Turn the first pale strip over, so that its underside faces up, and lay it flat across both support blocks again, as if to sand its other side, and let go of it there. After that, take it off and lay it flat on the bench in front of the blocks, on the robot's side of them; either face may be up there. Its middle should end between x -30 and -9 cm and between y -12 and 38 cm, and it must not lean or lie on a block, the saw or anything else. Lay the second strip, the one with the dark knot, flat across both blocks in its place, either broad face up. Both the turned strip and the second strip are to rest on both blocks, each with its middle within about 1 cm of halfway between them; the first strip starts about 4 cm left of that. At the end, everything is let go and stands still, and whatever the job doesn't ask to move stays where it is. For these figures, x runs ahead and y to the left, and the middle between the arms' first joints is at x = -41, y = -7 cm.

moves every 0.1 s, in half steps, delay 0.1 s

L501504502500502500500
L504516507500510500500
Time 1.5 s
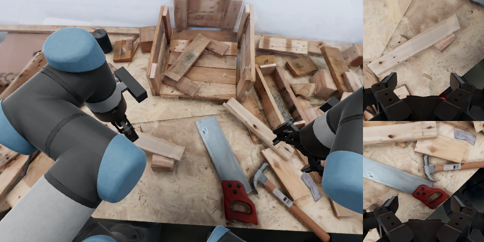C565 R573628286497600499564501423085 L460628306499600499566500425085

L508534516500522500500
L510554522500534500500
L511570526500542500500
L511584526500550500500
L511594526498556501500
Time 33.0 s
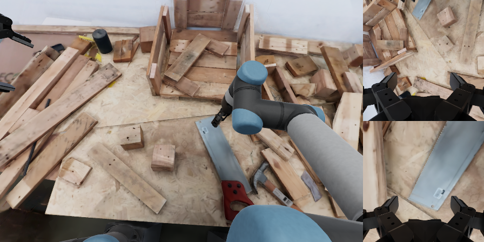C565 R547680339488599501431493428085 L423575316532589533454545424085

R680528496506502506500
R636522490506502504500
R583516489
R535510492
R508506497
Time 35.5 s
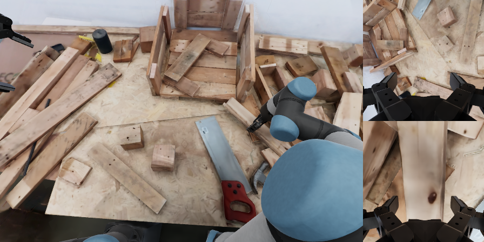C565 R580694339484599505430493429078 L423575316532589533454545424085

R496508501
R496504501500500500494
R498500501500500500494
R498498501500498500460
R498498501500498500460
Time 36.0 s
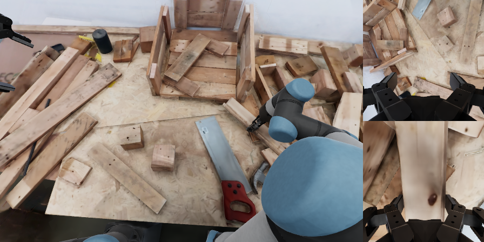C565 R579695339484599505430492429065 L423575316532589533454545424085

R499498503502500499460
R499498503500500500460
R492472496500500500460
R487444487499498498460
R468420467501496489490
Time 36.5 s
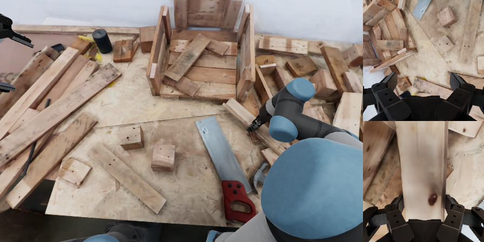C565 R579693338484599505431492429064 L423575316532589533454545424085

R452416451499492484490
R441416440497492480490
R441416440497490480490
R448426446498492482490
R452434451499492484490
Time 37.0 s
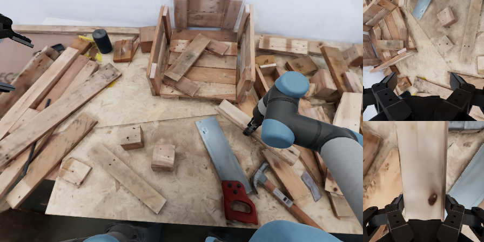C565 R568676326496600502434499425064 L423575316532589533454545424085

R473460471501496491490
R487480487
hold
R501496502
R501496502
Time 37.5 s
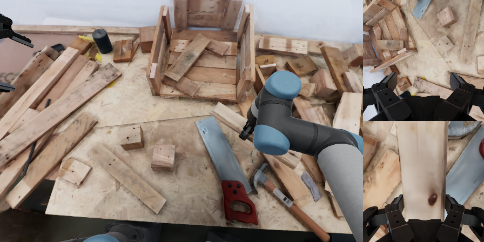C565 R563669322501600502436502423064 L423575316532589533454545424085

R501496502
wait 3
R489498506
R455500517
R407506532500496500490
R355512541498494501490
R311516539498490501490
R275522528500490500490
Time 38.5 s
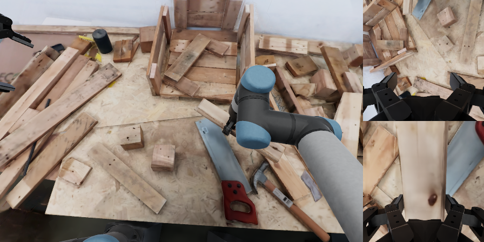C565 R545670327501600502438503421064 L423575316532589533454545424085

R251528507500490500490
R239532485500490500490
R242534461498490501490
R261534442500492500490
R295534430499494498490
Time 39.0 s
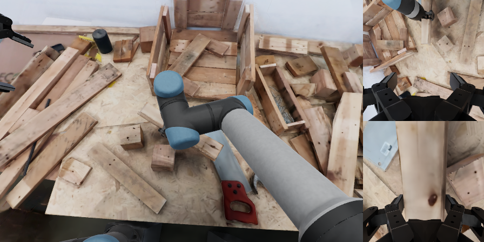C565 R488676325501600502445503417063 L423575316532589533454545424085

R343528435499494498490
R402520455
R457512479
R490506495
R500504500
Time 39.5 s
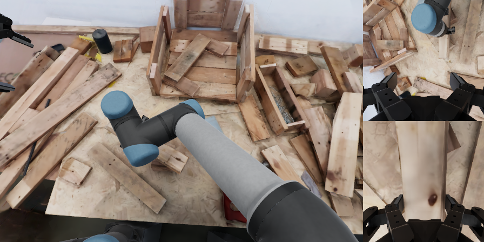C565 R462680315502600502447503415063 L423575316532589533454545424085

hold
R500504500
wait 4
R500508500
R500512500
R500518500501500502490
R502518499
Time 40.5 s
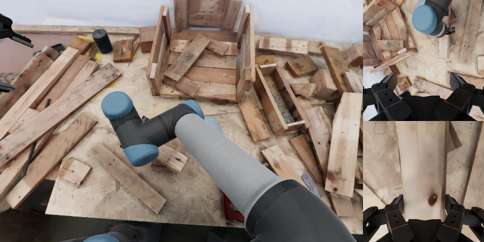C565 R461681315502600502448503415063 L423575316532589533454545424085

R503518497
R503514497
R503512497
R502510499
R502510499
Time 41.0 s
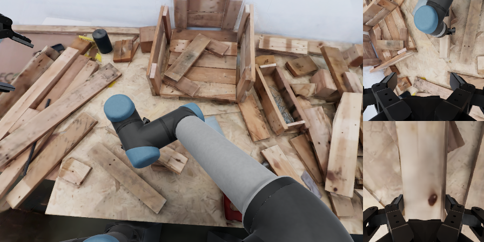C565 R461684315501600503448503415063 L423575316532589533454545424085

R502508499
R502504499500500500521
R503502497500500500521
R503502497500500500521
R502500499500500500516
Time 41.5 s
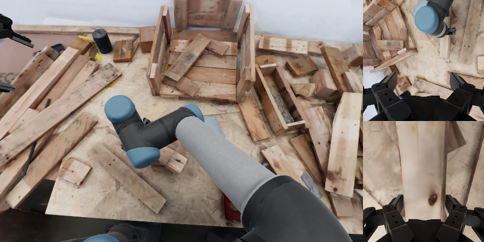C565 R462685315501600503448503415075 L423575316532589533454545424085

R500466500
R500436500
R500398500
R501384502
R501384502
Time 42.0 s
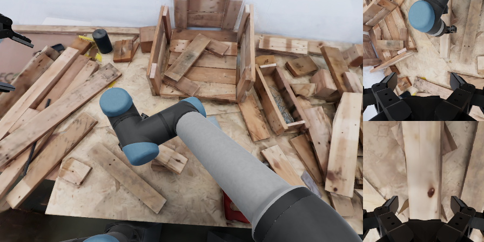C565 R462673315501600502448503415084 L423575316532589533454545424085

R499396503
R498438501
R498470501
R500494500
R500494500
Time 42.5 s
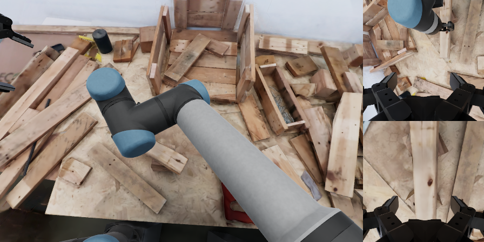C565 R462658315501600502448503415084 L423575316532589533454545424085

R500494500
hold
hold
hold
hold
hold
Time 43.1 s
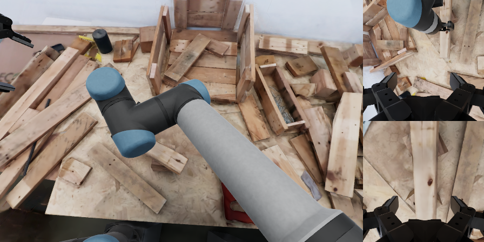C565 R462658315501600503448503415084 L423575316532589533454545424085

hold
hold
hold
hold
hold
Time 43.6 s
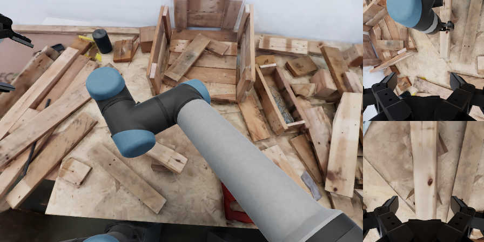C565 R462657315501600503448503415084 L423575316532589533454545424085

hold
hold
hold
hold
hold
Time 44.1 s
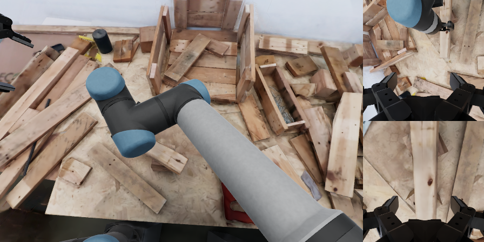C565 R462657315501600503448503415084 L423575316532589533454545424085

done
